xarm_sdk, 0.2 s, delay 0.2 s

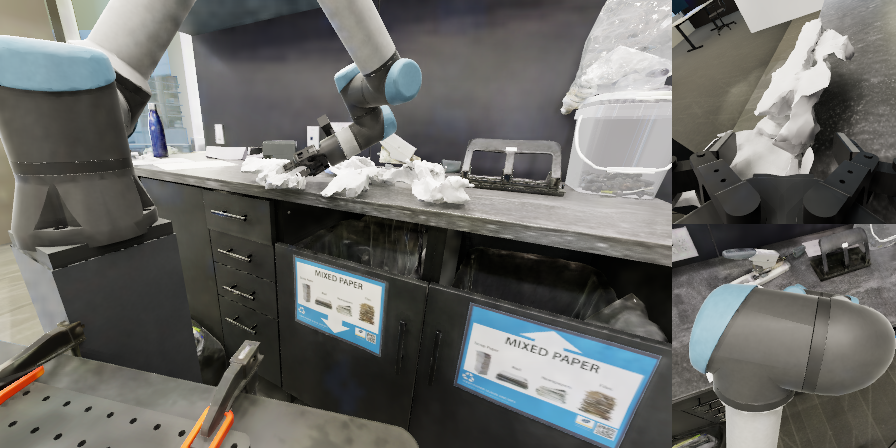R 451 7 37, -42 77 -49, 89 25 -37, 85. Camera -152 -470 150, 83 46 -32, 49 -87 2
arm.set_servo_cartesian([451.1, 6.9, 36.7, -142.6, -52.2, 74.5])
arm.set_gripper_position(847)

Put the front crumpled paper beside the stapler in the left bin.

arm.set_servo_cartesian([451.0, 8.2, 37.2, -142.6, -52.2, 74.9])
arm.set_gripper_position(271)
